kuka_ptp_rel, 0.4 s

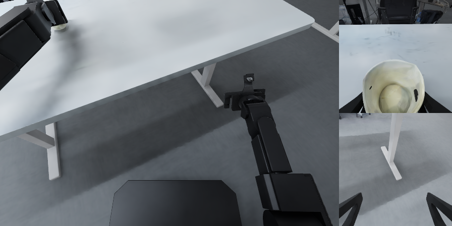R joints -5 9 0 -86 1 1 34, 605 -268 -161, 84 -8 -53, 1 -99 16, 99. L joints 59 -39 -55 55 65 31 -21, 810 461 53, 86 33 -40, 36 -93 1, 61. Torso joints 160. Base. Camera 219 23 353, 49 0 -87, 0 -100 0

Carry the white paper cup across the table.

R: GRIP(99.2)
L: PTP_REL {A1 1.14, A2 -0.73, A3 -0.12, A4 1.47, A5 -0.18, A6 0.57, A7 -1.09}
L: GRIP(59.6)
